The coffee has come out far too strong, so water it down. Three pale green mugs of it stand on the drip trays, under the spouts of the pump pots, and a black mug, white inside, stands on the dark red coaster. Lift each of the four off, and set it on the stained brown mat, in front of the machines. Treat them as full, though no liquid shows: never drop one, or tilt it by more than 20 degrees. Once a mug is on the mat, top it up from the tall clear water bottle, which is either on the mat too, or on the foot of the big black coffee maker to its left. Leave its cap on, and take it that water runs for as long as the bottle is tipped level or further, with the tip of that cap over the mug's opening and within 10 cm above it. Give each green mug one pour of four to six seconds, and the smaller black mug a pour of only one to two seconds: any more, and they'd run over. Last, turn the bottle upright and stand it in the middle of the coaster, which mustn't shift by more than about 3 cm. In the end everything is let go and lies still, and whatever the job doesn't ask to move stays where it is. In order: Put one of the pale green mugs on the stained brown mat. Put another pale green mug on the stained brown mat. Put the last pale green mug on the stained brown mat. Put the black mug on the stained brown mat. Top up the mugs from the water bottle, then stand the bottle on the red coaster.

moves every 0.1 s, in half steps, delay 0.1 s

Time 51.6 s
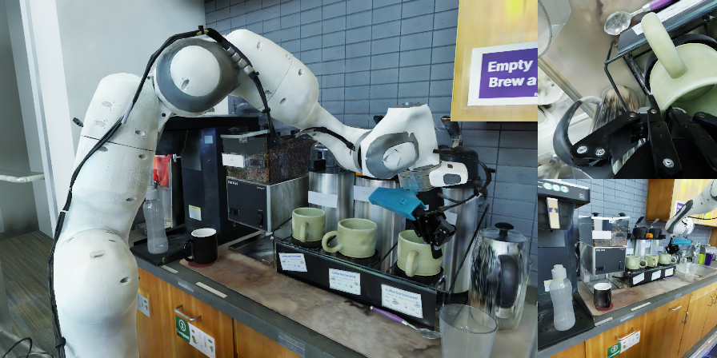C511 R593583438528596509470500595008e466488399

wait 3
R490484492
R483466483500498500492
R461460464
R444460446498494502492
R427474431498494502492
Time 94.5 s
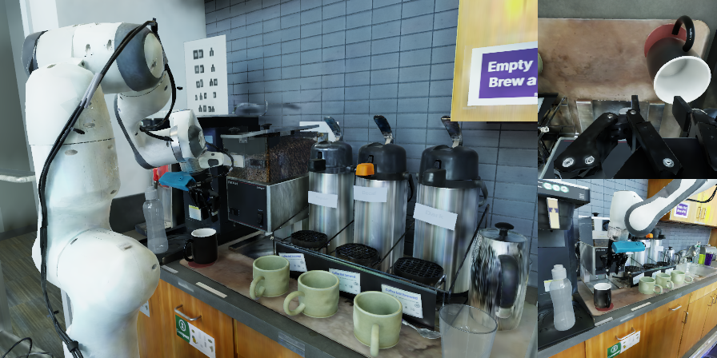C511 R452585521517597517428500569042e429479400

R482494501494494506500
R482494501496494506500
R484494503496494506500
R490496502
hold
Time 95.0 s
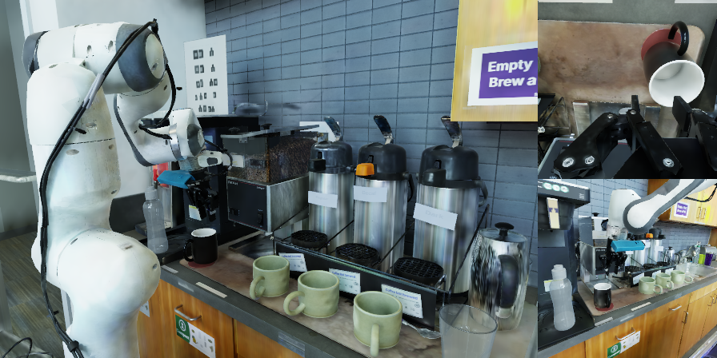C511 R450585521515598516426500568042e429479400

hold
hold
hold
hold
hold
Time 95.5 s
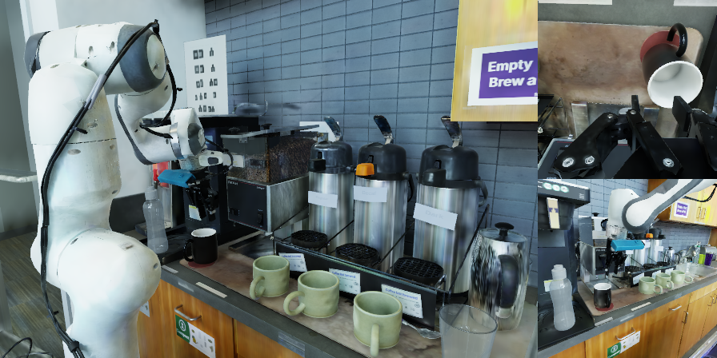C511 R450585521514598515426500567042e430479402

hold
R500516500
R500534502
R502550504
R504562506
R508564508
R512562510504502494500
R512554510506504494500
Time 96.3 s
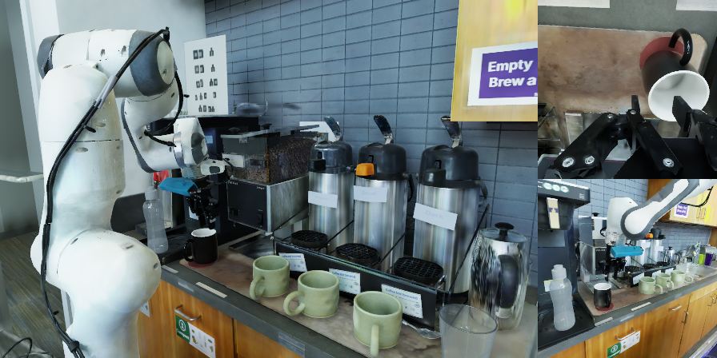C511 R449593522512598513425500566042e432480405

R510548510506504494500
R508540508506504494500
R508534506504504494500
R506524506504504494500
R506522506506502496500
